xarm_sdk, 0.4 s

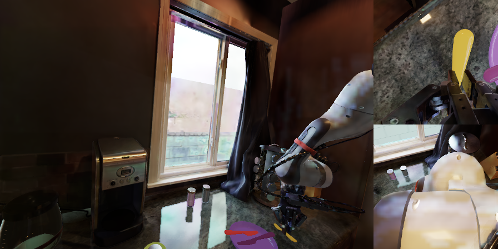R 311 -117 53, -9 14 -99, 61 79 6, 15. Camera 41 577 528, 86 -51 -10, -50 -86 8
arm.set_servo_cartesian([311.3, -116.6, 52.9, 176.7, -9.3, 143.1])
arm.set_gripper_position(149)

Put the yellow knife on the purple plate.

arm.set_servo_cartesian([324.6, -54.8, 57.6, 179.7, -5.9, 120.9])
arm.set_gripper_position(0)
